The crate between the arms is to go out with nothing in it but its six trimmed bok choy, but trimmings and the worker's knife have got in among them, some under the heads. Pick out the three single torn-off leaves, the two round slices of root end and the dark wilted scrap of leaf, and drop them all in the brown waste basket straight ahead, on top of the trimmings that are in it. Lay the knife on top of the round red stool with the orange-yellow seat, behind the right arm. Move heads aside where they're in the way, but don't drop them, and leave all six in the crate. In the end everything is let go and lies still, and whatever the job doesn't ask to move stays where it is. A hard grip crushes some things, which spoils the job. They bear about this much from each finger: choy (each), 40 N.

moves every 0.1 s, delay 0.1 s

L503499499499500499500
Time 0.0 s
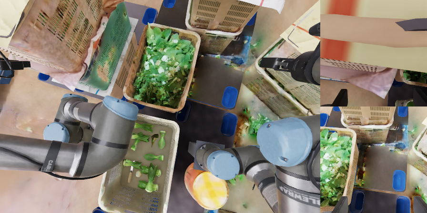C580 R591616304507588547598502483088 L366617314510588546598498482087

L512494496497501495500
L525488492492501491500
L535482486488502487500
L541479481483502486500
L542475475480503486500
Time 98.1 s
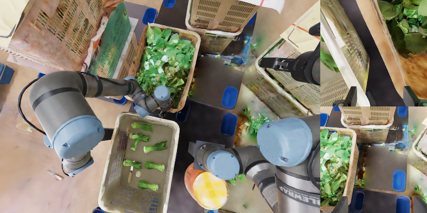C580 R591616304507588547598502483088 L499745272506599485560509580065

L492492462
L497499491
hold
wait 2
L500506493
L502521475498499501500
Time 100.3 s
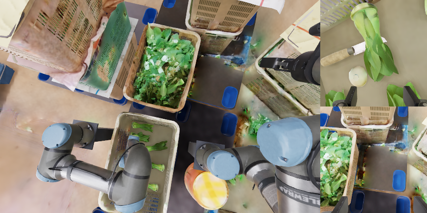C580 R591616304507588547598502483088 L440822175475594477548533581065

hold
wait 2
L498502496502501499500
L497504486508503497500
L497506473514505492500
L496504460516505488500
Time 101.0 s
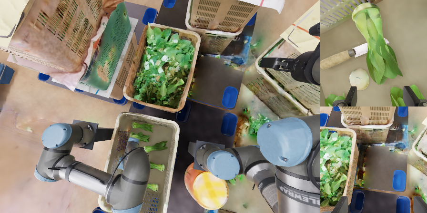C580 R591616304507588547598502483088 L439823171477596486551524582065

L495500452515504484500
L494496452511503484500
L496495465507502488500
L499497483502501494500
L501498495
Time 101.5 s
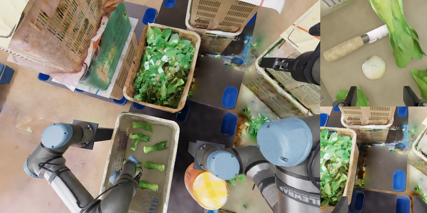C580 R591616304507588547598502483088 L436823154496600503557500582065

hold
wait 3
L499506500
L498512500
L497517501
L496517501
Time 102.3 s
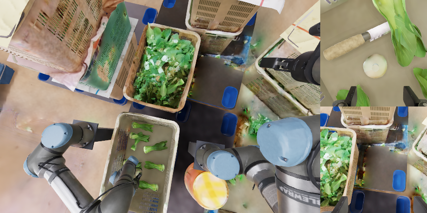C580 R591616304507588547598502483088 L436826154497600502558500582065

L497516501
L497515501
L497514501500499501500
L497510501
L498509500
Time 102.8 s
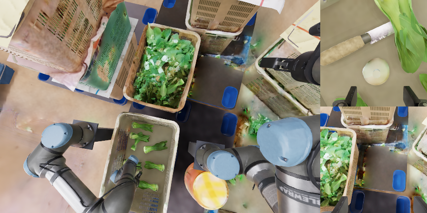C580 R591616304507588547598502483088 L435832154496600502557501582065

L498509501
L498511501
L497510501
L498509501
L498508501
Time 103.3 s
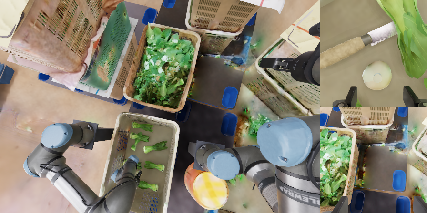C580 R591616304507588547598502483088 L434835154496600502557501582065

L498507501
L498507500
L498506500
L499506500500499500500
L499505501
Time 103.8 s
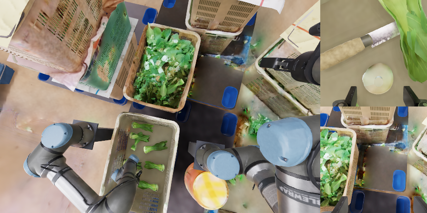C580 R591616304507588547598502483088 L434838154496600502557501582065

L499505501
L498504501
L499504500
L499504500
L499504500
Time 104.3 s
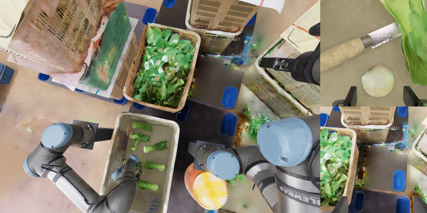C580 R591616304507588547598502483088 L434839154496600502556501583065

L498504501
L498504501
L498504500
L499504500
L499504500
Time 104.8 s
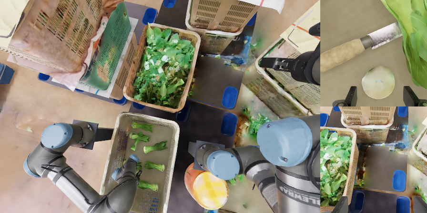C580 R591616304507588547598502483088 L433841154496600502556501583065

L499504501
L499503501
L499502501
L499502501
hold
hold
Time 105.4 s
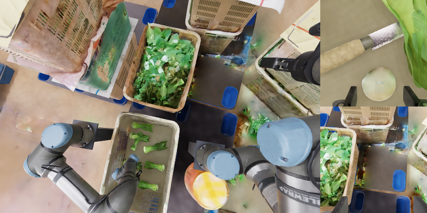C580 R591616304507588547598502483088 L433842154496600502556501583065

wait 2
L500502499
L499504498
L499510499
L498514500
L499511500
L499507500
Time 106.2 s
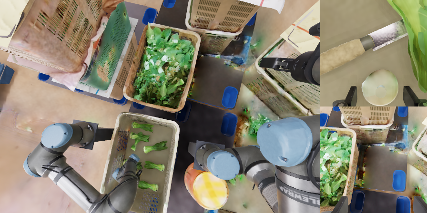C580 R591616304507588547598502483088 L433846154496600502556501583065

L499505500
L499505500
L499503500
hold
hold
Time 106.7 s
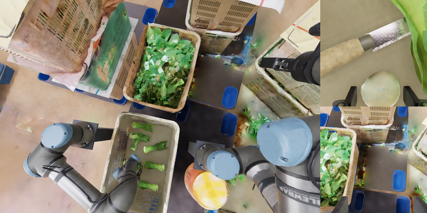C580 R591616304507588547598502483088 L433847154496600502556501583065

hold
hold
L499500500501500500479
L499500500501500500479
L500500500500500500481
L501499500500500500494
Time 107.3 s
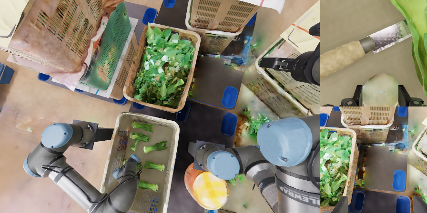C580 R591616304507588547598502483088 L432848154496600503556500583050

L501497500500500500494
L503498499499500499494
L500498501
L502499500
hold
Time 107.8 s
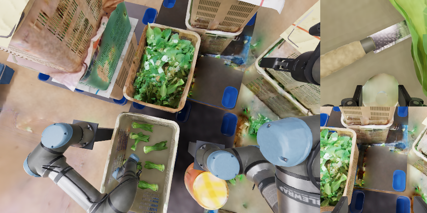C580 R591616304507588547598502483088 L432847154497600502556500583050

hold
L501494501
L501488500
L501482499
L502482499
L501482499
L502483499
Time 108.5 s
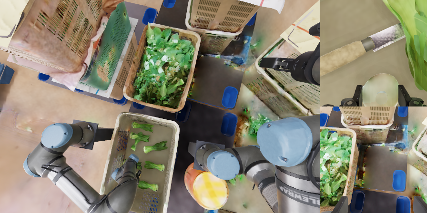C580 R591616304507588547598502483088 L432841154497600502556500583050

L502482499
L502483499
L502482499
L502483499
L501488499
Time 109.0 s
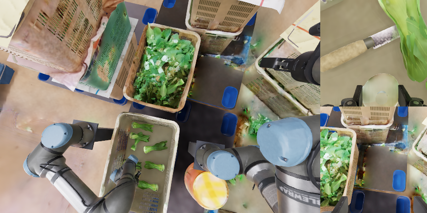C580 R591616304507588547598502483088 L433833154497600502556500583050

L501495500
hold
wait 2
L502496501499499501490
L504488506494496505490
L508476511486493509490
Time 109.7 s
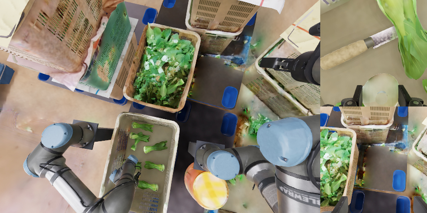C580 R591616304507588547598502483088 L433831155495600500555503583050

L513462515479490510490
L517450515474489509490
L520442514473488506490
L521440512474488504490
L520447509478490501490
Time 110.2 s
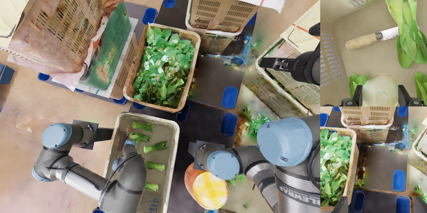C580 R591616304507588547598502483088 L440809161485591461537542583050

L515463506485493499490
L508483503493497499490
L502495501
hold
hold
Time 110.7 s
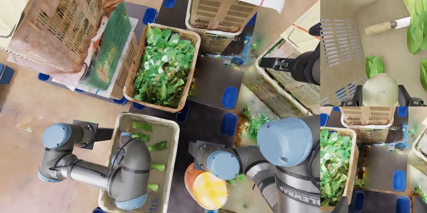C580 R591616304507588547598502483088 L443800163488585448533552579050

hold
L509497504501500499490
L530489518503499496490
L559476540507497493490
L582462566510496490490
L592448591514496488490
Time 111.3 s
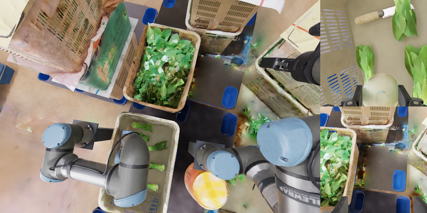C580 R591616304507588547598502483088 L461792175496589454534544583050

L590436614516496488490
L555456579511497493490
L544451588512496494490
L534442604515496495490
L530447592513497496490
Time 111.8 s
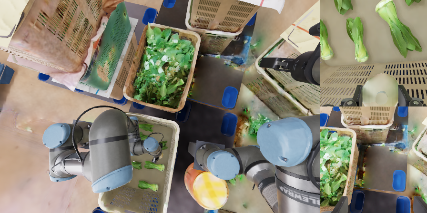C580 R591616304507588547598502483088 L491767221511596475533520592050

L514449587512497498490
L503446591513497499490
L498431613516496499490
L489447584512497501490
L490467551507498501490
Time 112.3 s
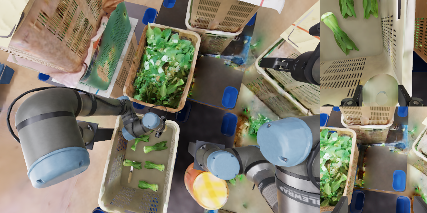C580 R591616304507588547598502483088 L492741263513599496529500596050

L494486521503499500490
L498497505
hold
hold
hold
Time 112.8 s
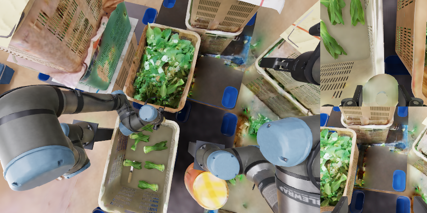C580 R591616304507588547598502483088 L491737269513599499528497596050

L503502508
L511507530501500502490
L519515561502500503490
L522525593502500505490
L518533617502500505490
L509540634501500506490
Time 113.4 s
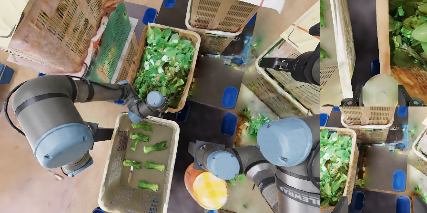C580 R591616304507588547598502483088 L499745299509600501528496596050

L494545641501500506490
L480548640500500506490
L468548628499500506490
L462544609498501505490
L464536582498501504490
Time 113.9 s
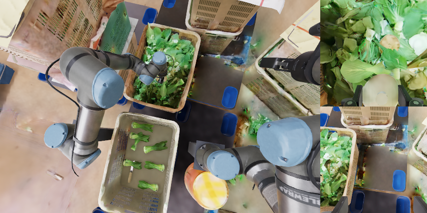C580 R591616304507588547598502483088 L490765360500600501529499596050

L474524550
L488512521
L496505504
L499502500
L499502499
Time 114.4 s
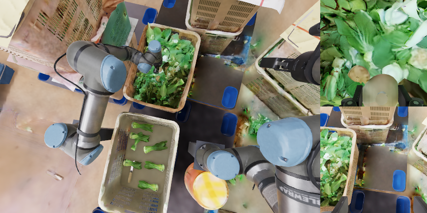C580 R591616304507588547598502483088 L484770373498600500529500596050

L499502499
L500502499
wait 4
L500499500500500500515
L500497500500500500515
L500493500500500500515
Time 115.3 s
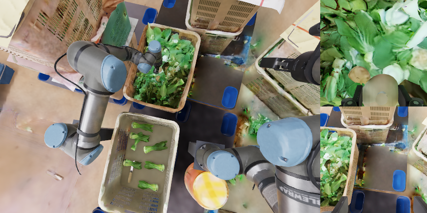C580 R591616304507588547598502483088 L483771372498600500529500596059

L500488500500500500506
L501490500
L501494500
L501498501
L501498501
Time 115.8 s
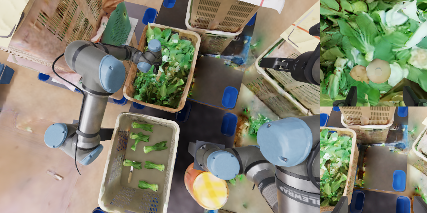C580 R591616304507588547598502483088 L484768373498600500529500596065

L501498501
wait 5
L505474495503502503500
L515417483508506510500
L521365467513510516500
L515399474510507512500
L507431479508505507500
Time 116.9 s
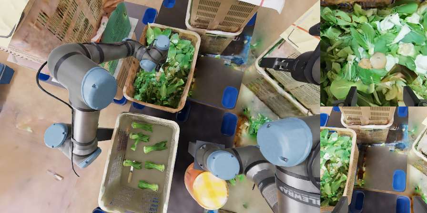C580 R591616304507588547598502483088 L490731364484598513539494592065

L501476492503502503500
L501481493502502502500
hold
L500502500
L500502500
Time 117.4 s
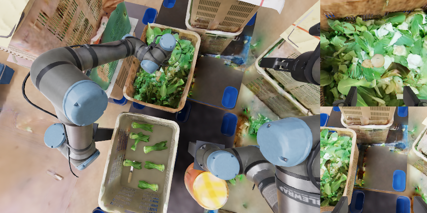C580 R591616304507588547598502483088 L490725362482597516540492591065

L500502500
L500502500
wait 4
L499487504501499500500
L497451511505499500500
L491401518511498500500
